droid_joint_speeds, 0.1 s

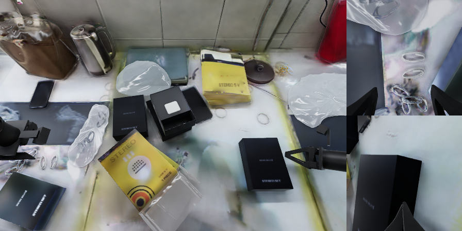R joints -38 -73 89 70 -96 -19 47, 436 -487 47, 33 72 -61, 16 -68 -71, 0. L joints 55 71 -91 -105 4 35 50, 438 348 106, 1 -4 -100, -100 -3 -1, 64. Camera 254 -105 639, 49 2 -87, 1 -100 -1

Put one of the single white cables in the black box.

[0.00, 0.00, 0.00, 0.00, 0.00, 0.00, 0.00, 1.00, -0.09, -0.02, -0.02, 0.07, -0.06, -0.06, -0.03, 0.28]
